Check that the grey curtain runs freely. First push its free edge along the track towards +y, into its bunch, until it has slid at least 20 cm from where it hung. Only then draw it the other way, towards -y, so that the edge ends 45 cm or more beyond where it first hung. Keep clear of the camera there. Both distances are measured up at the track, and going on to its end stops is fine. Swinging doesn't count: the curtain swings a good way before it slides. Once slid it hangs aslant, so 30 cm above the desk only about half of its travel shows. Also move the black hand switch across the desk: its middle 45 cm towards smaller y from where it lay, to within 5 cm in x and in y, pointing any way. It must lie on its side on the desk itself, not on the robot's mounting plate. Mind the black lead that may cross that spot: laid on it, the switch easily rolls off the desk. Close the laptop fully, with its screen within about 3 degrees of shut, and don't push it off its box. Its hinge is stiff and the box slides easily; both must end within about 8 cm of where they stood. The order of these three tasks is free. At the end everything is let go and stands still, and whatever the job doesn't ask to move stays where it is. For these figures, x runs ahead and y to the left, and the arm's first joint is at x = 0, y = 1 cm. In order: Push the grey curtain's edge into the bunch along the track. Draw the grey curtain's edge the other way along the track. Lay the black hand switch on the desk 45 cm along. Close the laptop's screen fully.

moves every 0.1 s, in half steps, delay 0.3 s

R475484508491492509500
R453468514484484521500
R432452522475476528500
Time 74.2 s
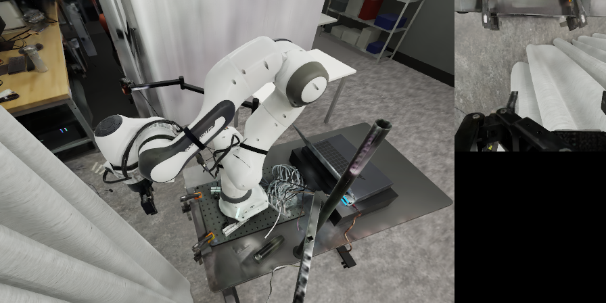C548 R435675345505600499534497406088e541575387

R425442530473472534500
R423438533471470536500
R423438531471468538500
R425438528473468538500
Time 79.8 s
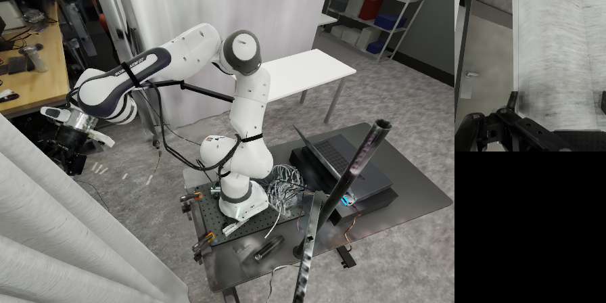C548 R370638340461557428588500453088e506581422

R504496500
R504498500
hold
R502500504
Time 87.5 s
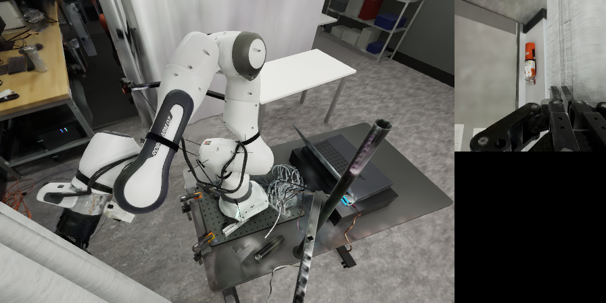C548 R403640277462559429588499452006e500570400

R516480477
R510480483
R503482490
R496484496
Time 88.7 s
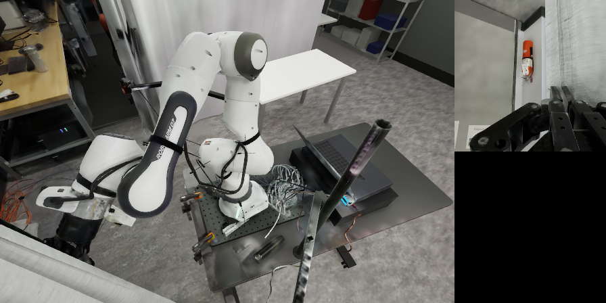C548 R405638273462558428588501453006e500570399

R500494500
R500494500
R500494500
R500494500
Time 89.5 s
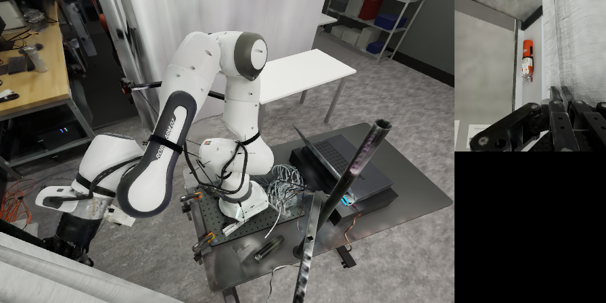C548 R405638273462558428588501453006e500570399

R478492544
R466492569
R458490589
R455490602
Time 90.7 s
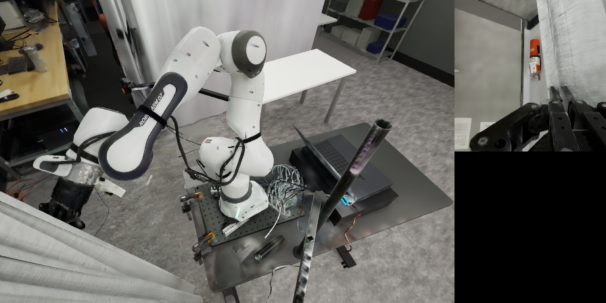C548 R392635296461557428588500453007e504575411

R469500578
R467502581
R466506585
R461508595
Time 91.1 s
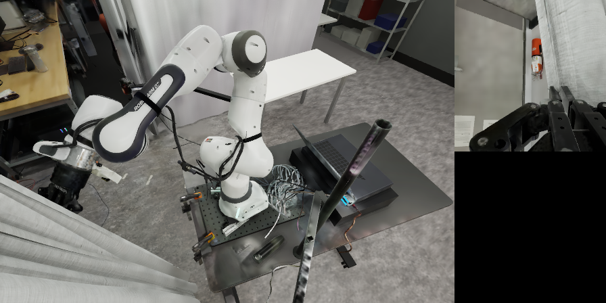C548 R387633306461556427588500453008e505577416

R471512580
R468514586504504496492
R466518591506506497492
R461522601506508497492
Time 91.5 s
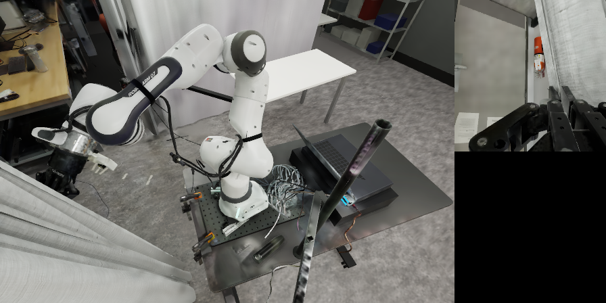C548 R382631315461555426589500454009e507579419

R470526588508506495492
R468534594508508495491
R465542599509510493491
R460550611511510493491
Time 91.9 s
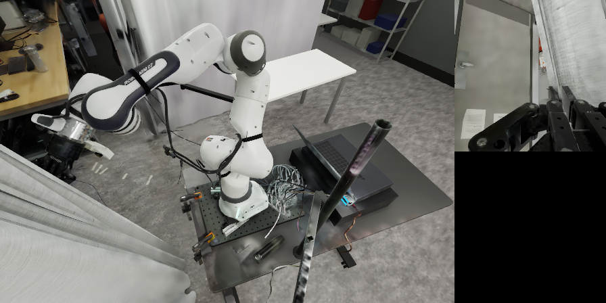C548 R376628325459553426588500452010e508581421

R469554596511510493490
R467564603513510491490
R466572609515510491490
R461578619515512489490
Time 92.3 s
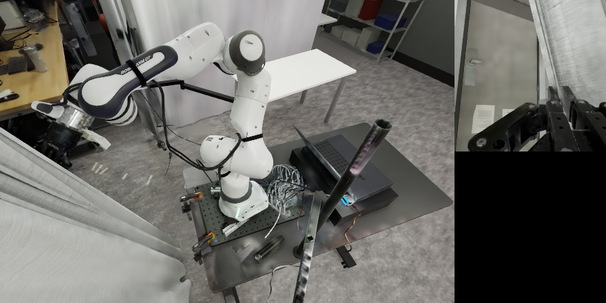C548 R371625334456551426586500449010e508582423

R471582606517510489490
R470590610517510489490
R468596612519510490490
R463600621521512490490
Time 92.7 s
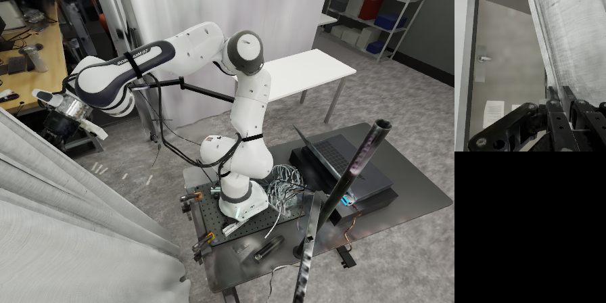C548 R365623344453549427584499445010e508583424

R473602602523510490490
R483600579523506490490
R481598583525506488491
R472592594523508488491
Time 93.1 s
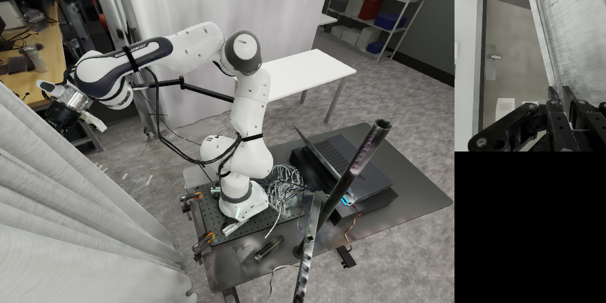C548 R360623355450548428581498442010e507584426

R460584611523510490492
R467574597523510492492
R465566599523510492492
R465558601523510492492
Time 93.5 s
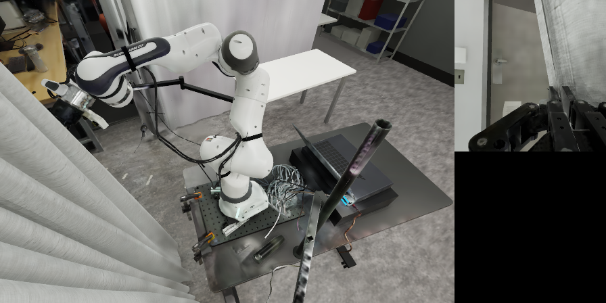C548 R356628363449549429580496440009e505585427

R458552609523510494492
R468546592521508494492
R467542596521508494492
R465540599521508494492
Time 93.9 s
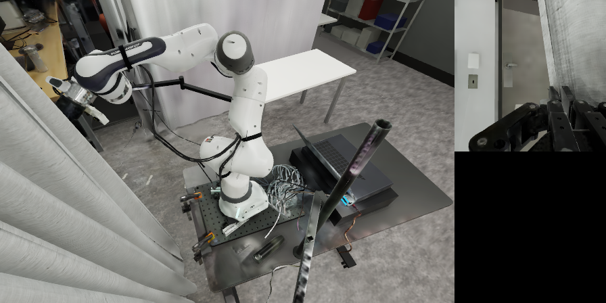C548 R351631374446550432577496436009e503586427

R460538611521510494492
R468536594521510494492
R467532597521512494492
R467530599521512494492
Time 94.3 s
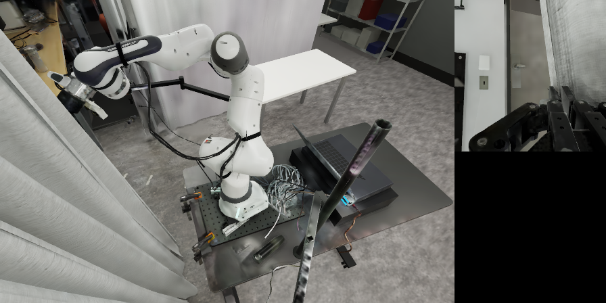C548 R345632384444550434575496434009e499587428

R462526611519514494492
R471524596519512494492
R469520600519514494491
R469516602519514494491
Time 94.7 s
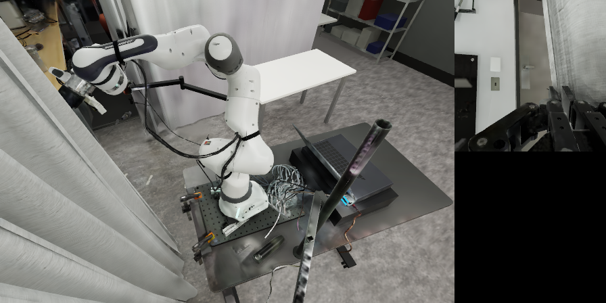C548 R339634394442551436572497431009e495588429

R462512613517516493491
R471508596517514493490
R471506598515514493490
R469502602515516493490
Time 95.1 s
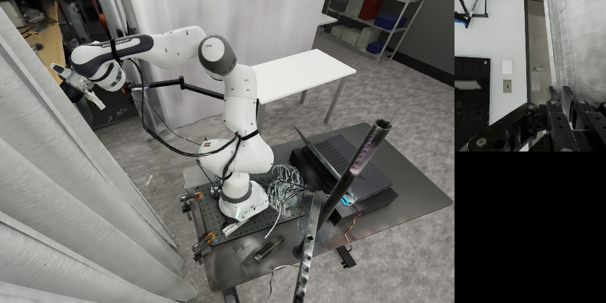C548 R334636404439552440569497428011e491590430

R462498613513518493490
R471496596512516495490
R469494600512516495490
R467490605512518495490
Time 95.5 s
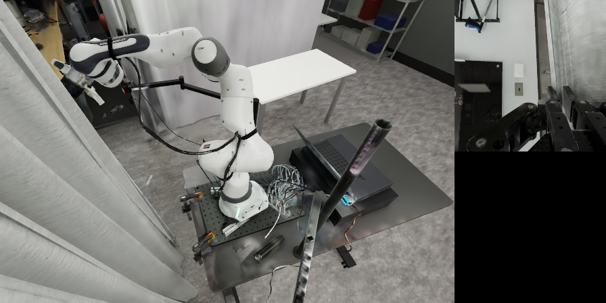C548 R329637415437553443566497425012e486592431

R462488617512520495490
R469486602510518495490
R469482604510518497490
R466480609510518497490
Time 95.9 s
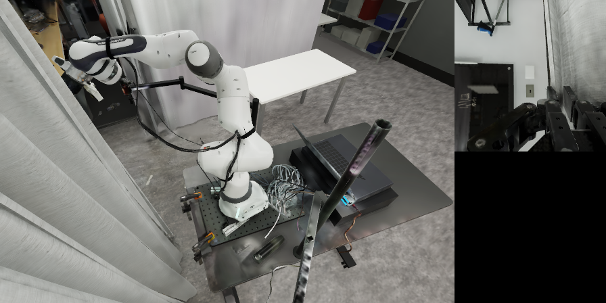C548 R323638424435554446562497422013e481595432

R464476617510520495490
R471472604510518497490
R473470598510518497490
R478466588510516497490
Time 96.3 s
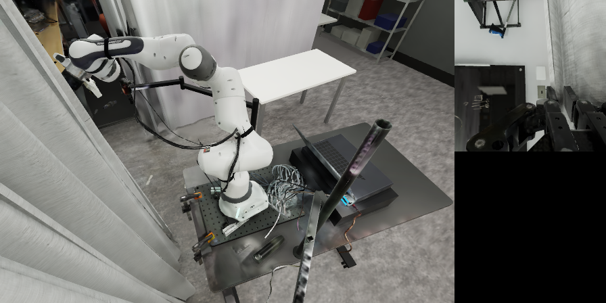C548 R318640434433554449559497419014e476600433

R482464585510516497490
R487460579510516497490
R489458573510516497490
R494458568510514497490
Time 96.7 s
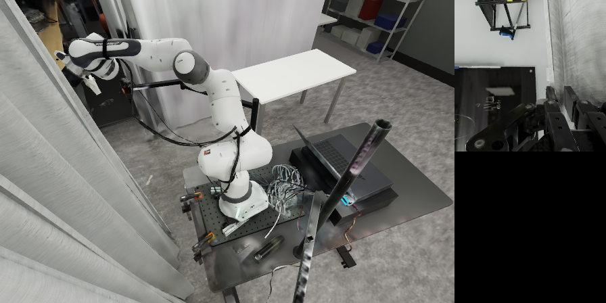C548 R313641442431555452556497417015e471604434

R496456564510514497490
R499456562510514497490
R501454562510514497490
R500458564510514497490
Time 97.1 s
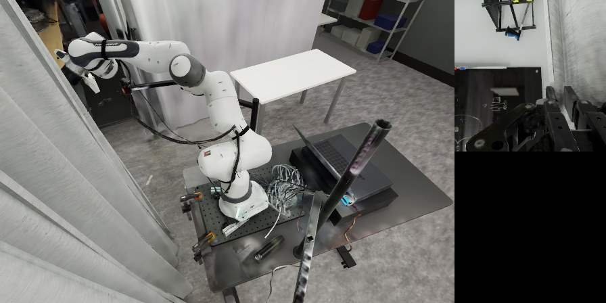C548 R310642446430555453554497416015e468607434

R504460563510512497490
R507462559510512497490
R509464557510512497490
R511466555510512497490
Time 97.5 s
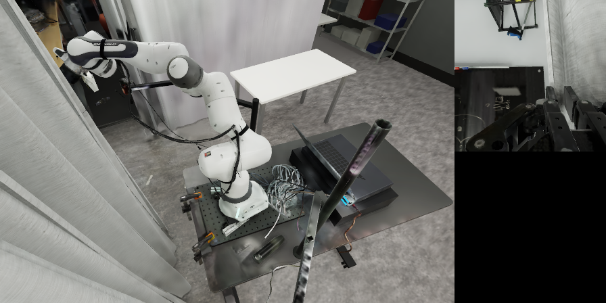C548 R309641448430555454553497415015e466608434

R513468553510512497490
R513468553510512497490
R514470547510510497490
R513476539510508497490
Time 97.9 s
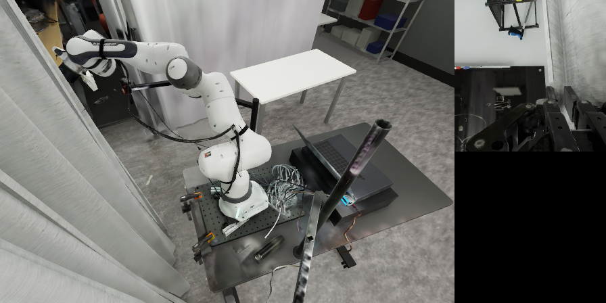C548 R308640449430555454553497415015e465609434

R513478535508508497490
R511480529508506497490
R512484523508506497490
R510486519506504497490
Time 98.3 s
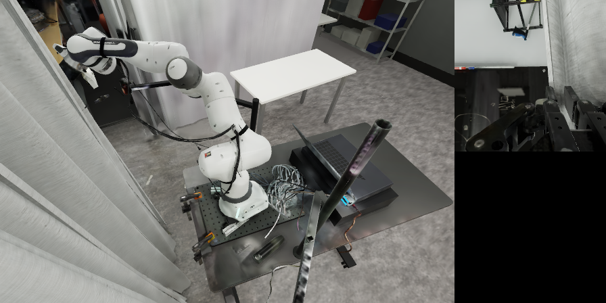C548 R309638452429555456551498414015e465609433

R509490511504504498490
R508494503
R504496496
R503498492
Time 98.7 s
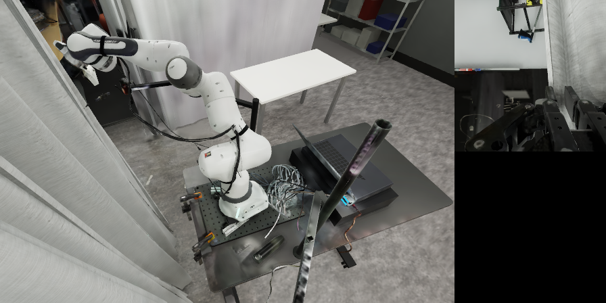C548 R310637455429557460549499413016e466608433

R501498490
R501498490
R501498492
R499496492
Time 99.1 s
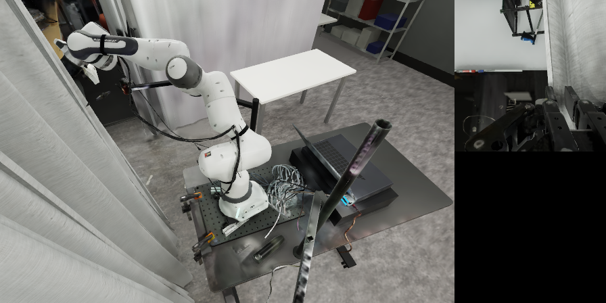C548 R310637456429558461548500412016e466607433

R499494494
R498494496
R498492498
R498492498
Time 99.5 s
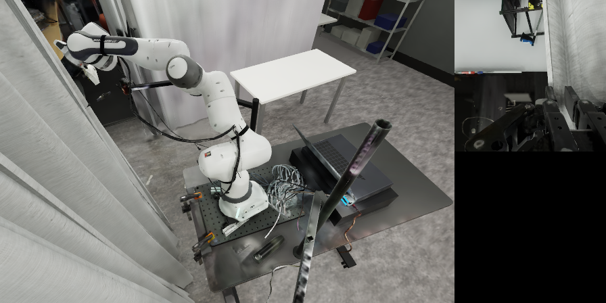C548 R310637455429558461548500412016e467607433

R498492498
R498492498
R498492498500498502540
R498492498500498502540
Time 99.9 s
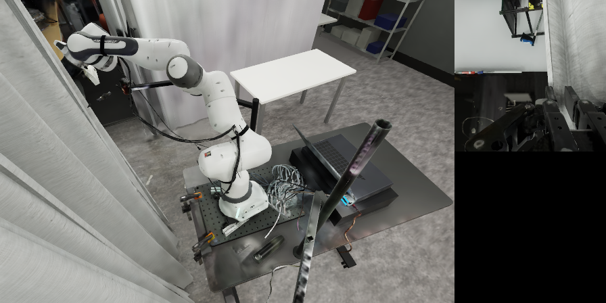C548 R310637455429558461548500412016e467606433

R496492496500498502540
R501506494500496498538
R499516494500496498528
R498518496500496498519
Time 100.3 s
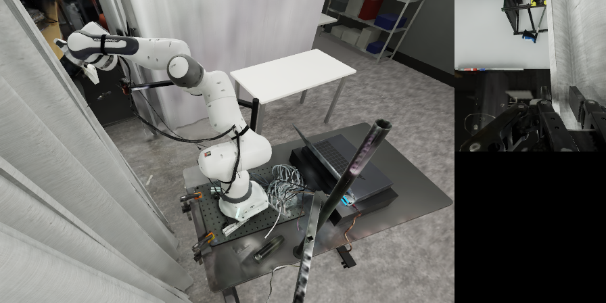C548 R310634456427557461547501412035e467606433

R498516498500498498510
R498516498
R498516498
R500512500
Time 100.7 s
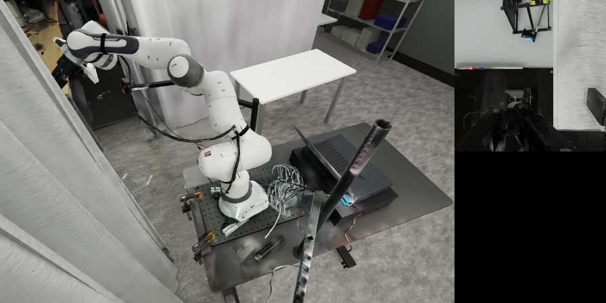C548 R310634455428557461548500412064e467606433

R500506500
hold
hold
hold
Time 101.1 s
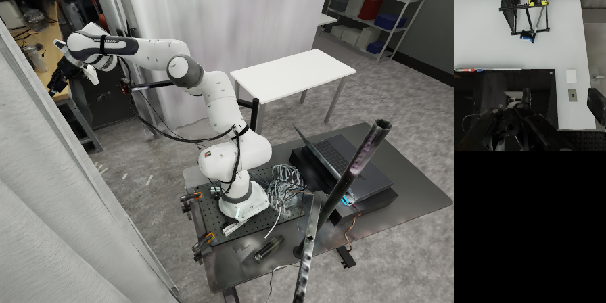C548 R310636455428557460548500412064e467607433

R508498505
R515498507
R546498506
R576500503
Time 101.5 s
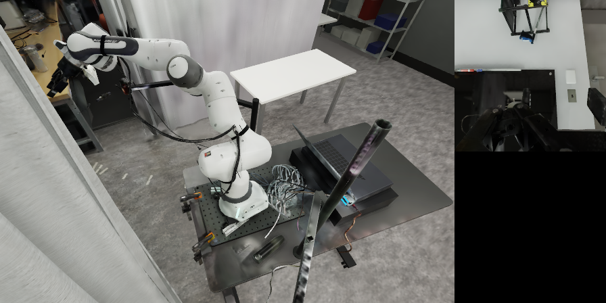C548 R310636455428557460549500413064e467606433

R601500495
R587498490
R587506472503504494500
R586514453503508492500
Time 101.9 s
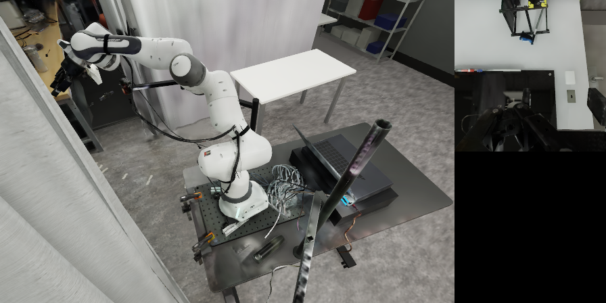C548 R316636457429557460549500413064e472605435

R592520440505510490500
R577520449505510490500
R583526447505512488500
R585530445503514486500
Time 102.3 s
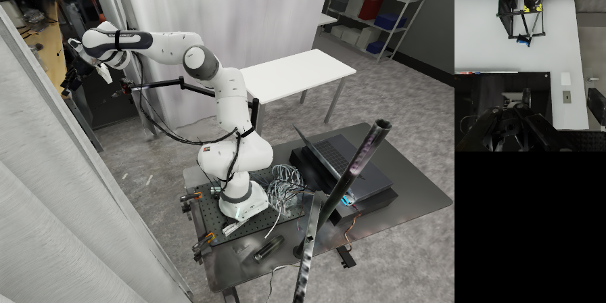C548 R327636454429558460549499413064e483598435

R592532438503516484500
R577528451503516486500
R577532449503516484500
R579536445503518484500
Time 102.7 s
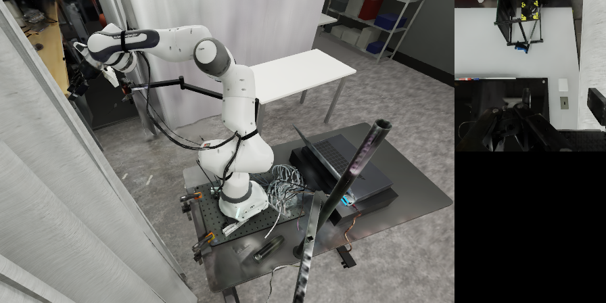C548 R337638448431561463547499412064e493591431

R586538437503520484500
R571534450503518486500
R575540450505518484500
R577542449505518484500
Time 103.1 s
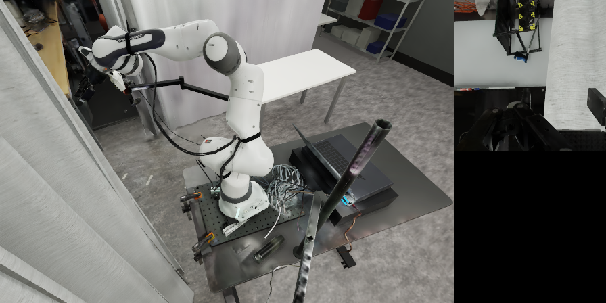C548 R346640441432565466543498410064e501584425

R584542441506520482500
R566538454503518486500
R568542454503518486500
R571544450503518486500
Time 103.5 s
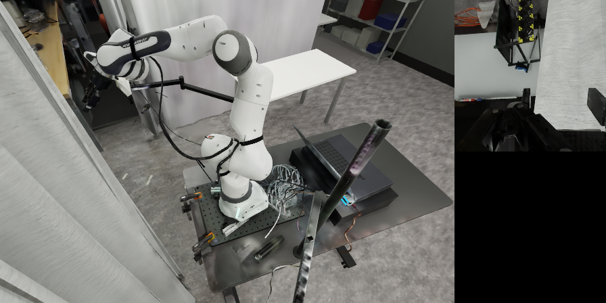C548 R356642434435570471539498408064e509579418

R580544441503518484500
R566538454505516488500
R568538454505516488500
R573540450505518488500
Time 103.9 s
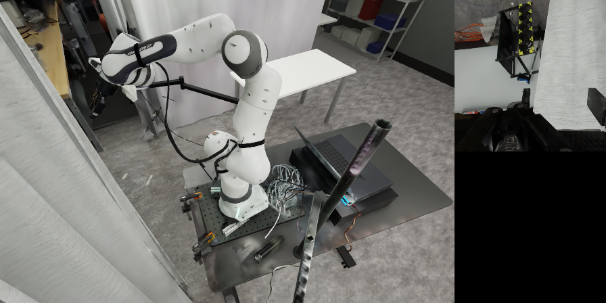C548 R365646426438575475534496406064e515575410

R581540443505518486500
R567532452505514490500
R571530448503514492500
R577530447503516492500
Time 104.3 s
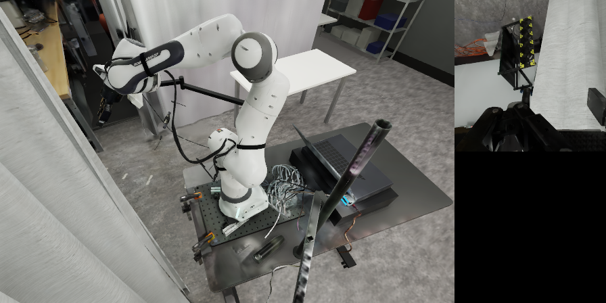C548 R373650420443579480528496404064e521573403

R588532438503516490500
R573526448503514494500
R577526447503514492500
R581528445503514490500
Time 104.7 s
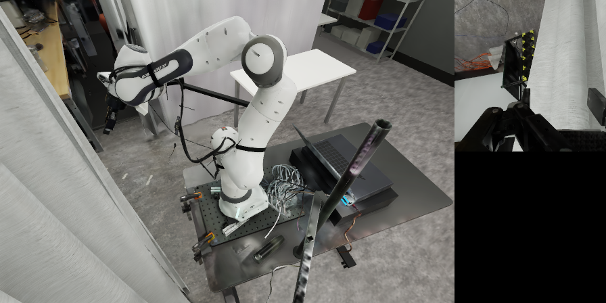C548 R381653413447583485523497403064e527572398

R592532438503516488500
R579528449503512490500
R583530449503514490500
R587532447503514490500
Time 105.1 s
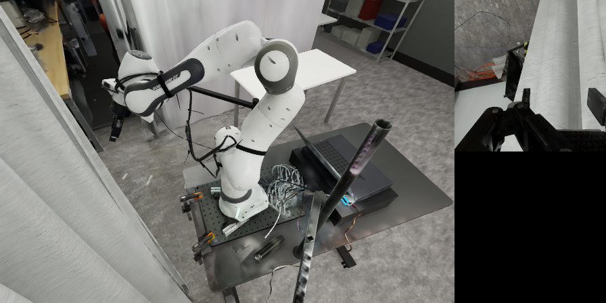C548 R389655406450586488519497402064e535573393

R591534444505516488500
R580530453505514490500
R576530461505514490500
R569528468505514492500
